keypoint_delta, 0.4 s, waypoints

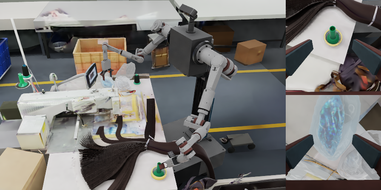R -336 1220 2059, 0 100 0, 70 0 71, 77. L 134 1121 943, -26 82 51, 91 2 42, 77. Base. Camera 1277, 0 56 83, 100 0 0

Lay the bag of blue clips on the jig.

R489535500494499499506499500 L500500500504500502496500498 B500500500
